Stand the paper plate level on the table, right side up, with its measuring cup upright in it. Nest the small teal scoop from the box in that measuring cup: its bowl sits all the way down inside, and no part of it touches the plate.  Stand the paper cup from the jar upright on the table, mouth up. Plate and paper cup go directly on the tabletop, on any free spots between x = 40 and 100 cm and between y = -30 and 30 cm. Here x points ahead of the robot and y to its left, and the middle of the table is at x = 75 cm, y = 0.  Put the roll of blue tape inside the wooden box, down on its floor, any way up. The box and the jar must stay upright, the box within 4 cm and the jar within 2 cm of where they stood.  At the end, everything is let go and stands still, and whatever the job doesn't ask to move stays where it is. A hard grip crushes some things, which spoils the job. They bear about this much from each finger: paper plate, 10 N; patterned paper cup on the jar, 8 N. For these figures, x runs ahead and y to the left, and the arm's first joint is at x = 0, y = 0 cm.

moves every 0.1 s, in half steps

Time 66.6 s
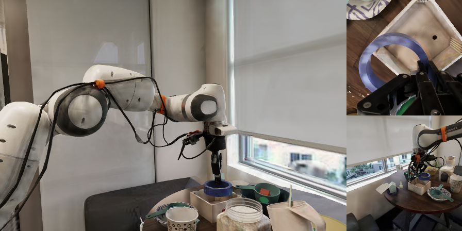C503 R539580461505600497527501596011e441509390

R502490537
R502486531
R500484527
R496484527
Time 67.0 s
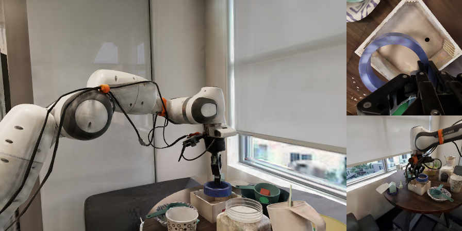C503 R540582466505600497527501596011e442512393

R494484527
R494484527
R494484525
R495484525
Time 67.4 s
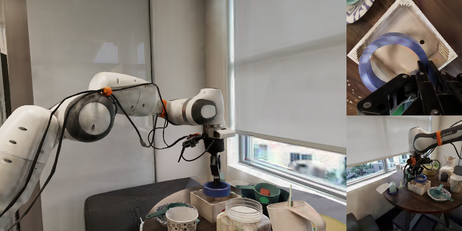C503 R539583469505600498527501596011e443513394

R495482518
R494480515
R495478510
R494476508
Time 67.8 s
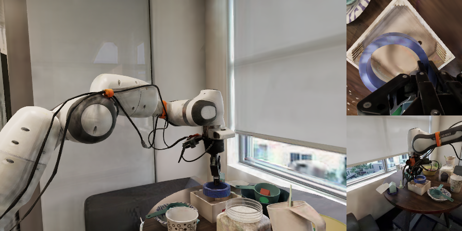C503 R540584470505600498527501596011e444514395

R494476508
R492476507
R493478504
R493486498
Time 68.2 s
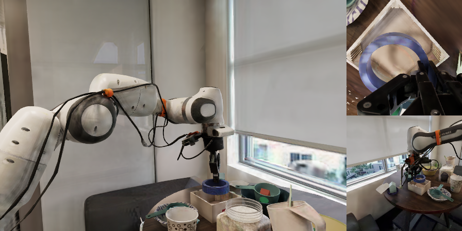C503 R539582472506600499529500596011e444514396

R496492495
R498500494
R501502496
hold
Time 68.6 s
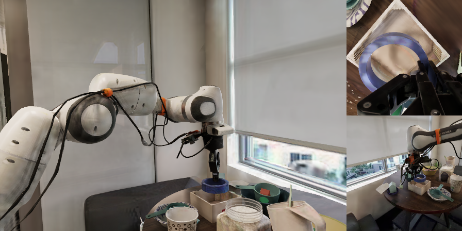C503 R539581471505600498530501596011e443514396

hold
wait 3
R499524503
R499548504
R499576504
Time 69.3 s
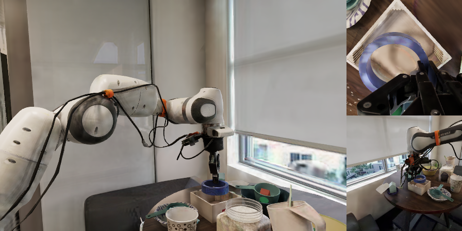C503 R539584471504600497529502596011e444515397

R501594504
R501590502
R500578500
R497554499
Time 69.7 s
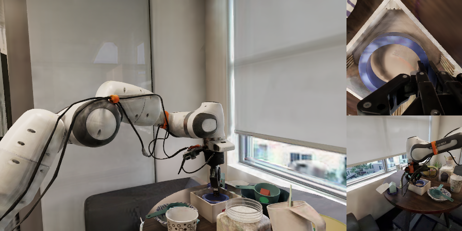C503 R539596471504600496529503596011e445517398

R496534499
R496516501
R496508501
R496504501
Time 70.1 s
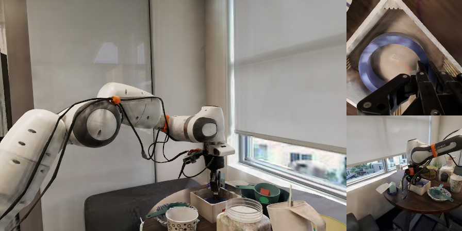C503 R539600471504600496529503596011e445517398

R496504501
R496504501506498498514
R496504501504498499507
R493490498504498499507
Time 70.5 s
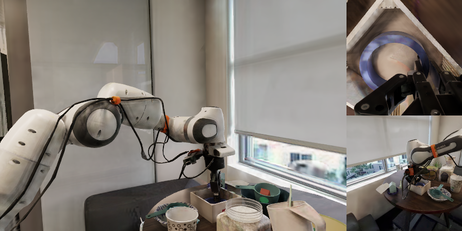C503 R540600472504600497529502596018e445517398

R492476496
R492442496
R492414496
R490386495
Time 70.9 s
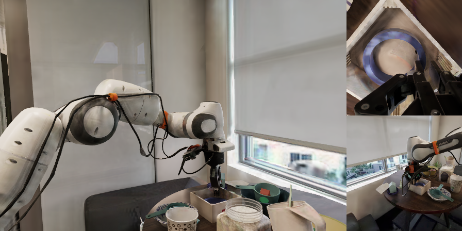C503 R540593472506600499530499596018e444515397

R492366494
R494372496497498503540
R499388496497498503540
R503430497497498503540
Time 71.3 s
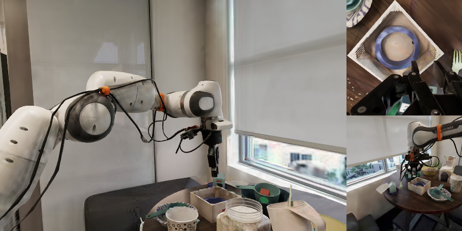C503 R538575472506600499529499596033e443513395

R505466496497498503531
R507492496497500503522
R509504495497500503514
R509506495497500503505
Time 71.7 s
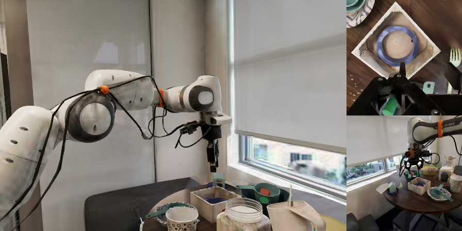C503 R538572472506600499529499596060e443513396

R509504495
R510502497
R506498500
R503496503
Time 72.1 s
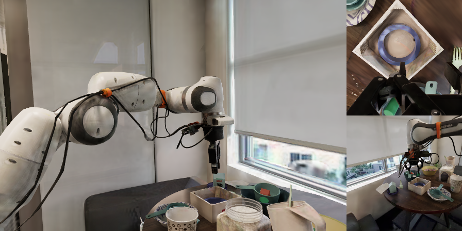C503 R539573471504600498530501595060e444515396

R501496502
hold
hold
hold
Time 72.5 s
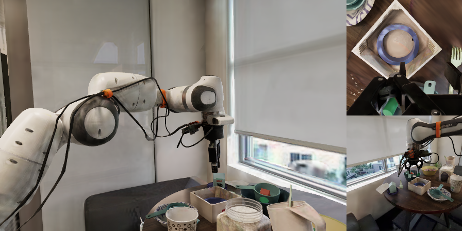C503 R539572472504600498530500595060e445516397

hold
hold
hold
hold
hold
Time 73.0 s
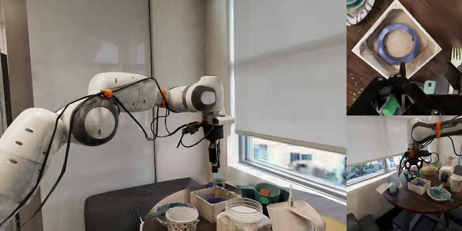C503 R539572472504600498529500596060e445516397

hold
hold
hold
hold
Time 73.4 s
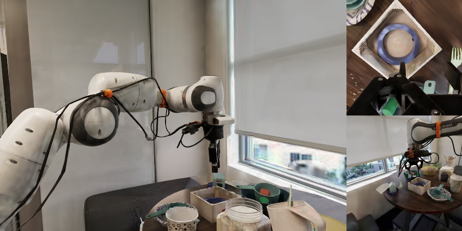C503 R539572472504600498529500596060e445516397

hold
hold
hold
hold
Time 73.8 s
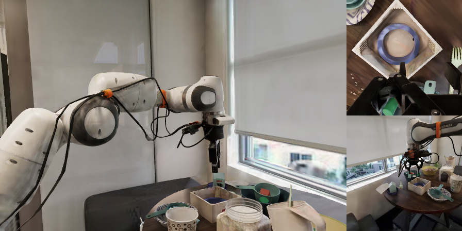C503 R539572471504600498529501596060e445516397

done
